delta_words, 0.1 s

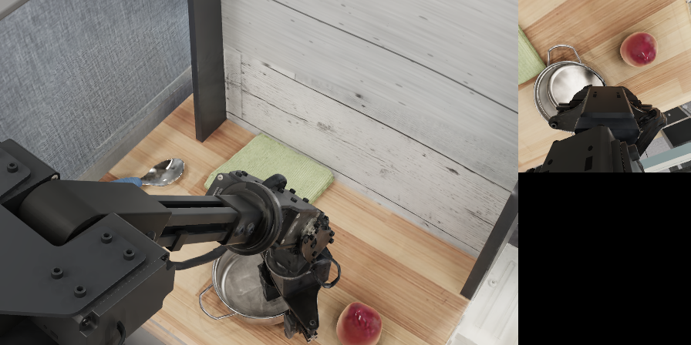R 25 587 281, 1 100 0, 43 0 -90, 33. Camera 612, 0 80 60, 100 0 0

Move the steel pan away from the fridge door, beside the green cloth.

R down 1 near 2 tipaway 0 close 1
